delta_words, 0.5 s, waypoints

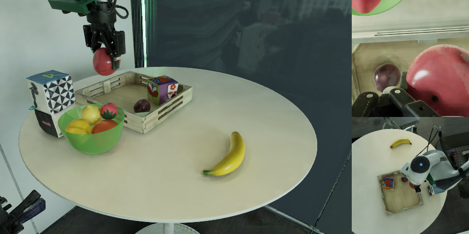R -192 201 656, -1 100 2, -80 -2 60, 74. Camera 368, 2 49 87, 100 -3 0

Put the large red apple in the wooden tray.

R right 5 down 109 away 61 tipnear 1 cw 5 close 41
